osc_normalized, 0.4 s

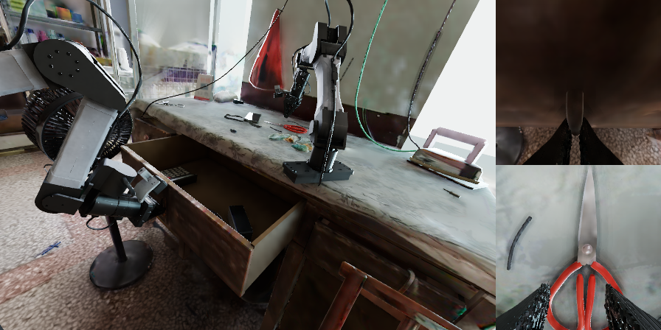R 451 -541 316, 9 14 -99, 76 -65 -2, 47. L 124 15 76, 43 -71 -57, -86 -52 0, 9. Camera -391 -21 498, 82 -35 -44, -32 -94 15

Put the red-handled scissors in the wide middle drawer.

[0.064, 0.043, -0.138, 0.001, 0.007, -0.004, -0.03, 0.000, 0.000, 0.000, 0.000, 0.000, 0.000, 1.00]
